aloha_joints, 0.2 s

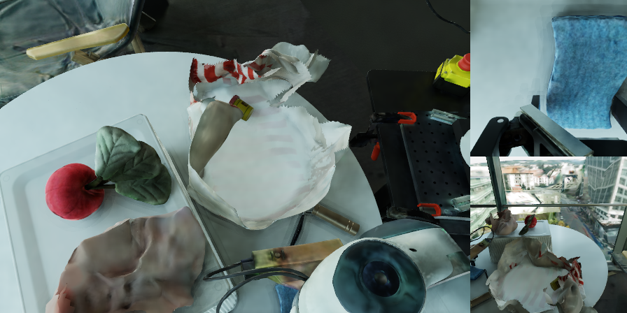R joints 37 32 5 -130 20 169 -82, 403 370 12, 1 17 -98, -97 -22 -4, 78. Camera 518 345 621, 4 -46 -89, -100 -9 0
[0.648, 0.559, 0.088, -2.273, 0.346, 2.948, -1.422, 0.88]

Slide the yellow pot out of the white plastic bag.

[0.646, 0.551, 0.094, -2.279, 0.348, 2.946, -1.423, 0.88]
